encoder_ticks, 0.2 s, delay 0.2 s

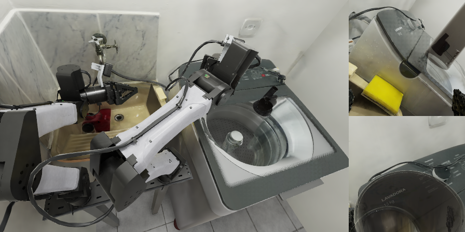R joints -62 47 57 -28 -30 -8, 207 -355 536, 83 -50 -26, -52 -85 -3, 78. L joints -10 73 31 29 66 -20, 272 -61 408, 23 -97 -9, -81 -24 54, 93. Camera -185 -32 820, 57 -29 -77, -29 -95 14
1342,2585,2697,1733,1706,1959,78,1934,2884,2402,2377,2796,1821,93

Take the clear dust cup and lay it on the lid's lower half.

1223,2587,2697,1813,1755,1993,64,1879,2917,2365,2458,2714,1681,94
